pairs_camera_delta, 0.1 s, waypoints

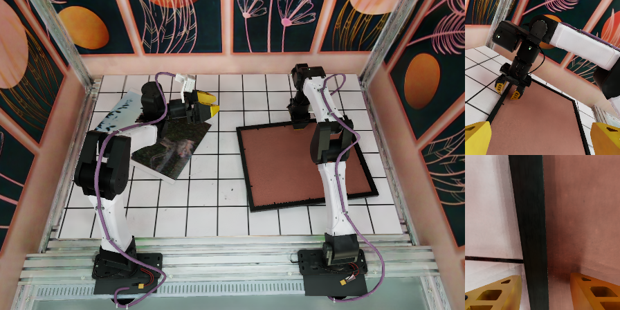R 239 -124 1142, -1 50 87, 12 86 -50, 34. L -56 -158 921, 98 -16 10, 17 51 -85, 70. Camera 948, 0 -50 -87

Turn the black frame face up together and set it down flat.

R: position x=-1 y=-2 z=+8 rotation rx=+1.5 ry=-0.6 rz=-0.2 grip=+1 | L: position x=+0 y=+0 z=+0 rotation rx=-0.1 ry=-0.3 rz=-0.2 grip=-1
